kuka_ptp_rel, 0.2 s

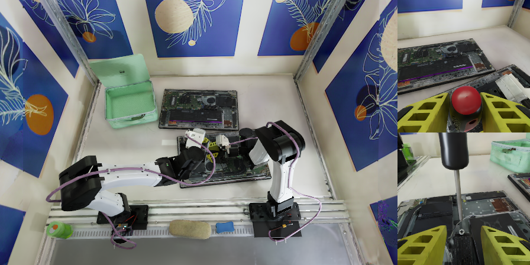R joints 22 114 25 63 -63 -21, 252 -47 59, 5 98 -19, 100 -6 -5, 34. L joints -68 83 43 12 -43 -21, 252 -13 187, 87 -34 -35, -35 -94 3, 30. Camera -164 -9 951, 50 0 -86, -2 -100 -1

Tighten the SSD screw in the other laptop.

R: PTP_REL {A1 -0.16, A2 2.26, A3 2.14, A4 0.68, A5 -2.09, A6 -0.33}
R: GRIP(34.8)
L: GRIP(0.0)
